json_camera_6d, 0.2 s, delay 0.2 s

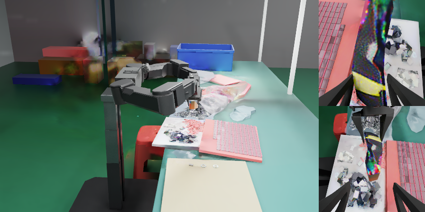R 181 -35 1756, 14 45 88, 98 4 -18, 69. L 207 -13 1911, -5 93 -37, -100 -4 5, 53. Base. Camera 811, 0 -94 -34
{"right": {"position": [0.181, -0.035, 1.756], "rotation": [0.120, -0.890, 0.440, 0.983, 0.045, -0.177], "gripper": 0.069}, "left": {"position": [0.207, -0.013, 1.911], "rotation": [-0.034, -0.369, -0.929, -0.998, -0.037, 0.051], "gripper": 0.053}, "base": [0.000, 0.000, 0.000]}

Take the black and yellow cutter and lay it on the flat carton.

{"right": {"position": [0.181, -0.035, 1.756], "rotation": [0.119, -0.890, 0.440, 0.983, 0.043, -0.178], "gripper": 0.070}, "left": {"position": [0.209, -0.014, 1.907], "rotation": [-0.036, -0.373, -0.927, -0.998, -0.038, 0.054], "gripper": 0.036}, "base": [0.000, 0.000, -0.001]}
